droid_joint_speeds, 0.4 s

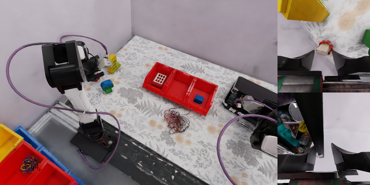R joints 2 104 38 55 11 -89, 468 -362 130, 97 -17 -18, 18 -2 98, 51. L joints 45 97 57 -29 18 85, 272 549 40, 46 3 -89, -60 -72 -34, 70. Camera -118 8 706, 50 29 -81, 50 -86 0

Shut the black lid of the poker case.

[0.01, -0.07, -0.03, -0.43, -0.03, 0.09, 0.45, 0.00, 0.00, 0.01, 0.00, 0.00, 0.00, 0.23]
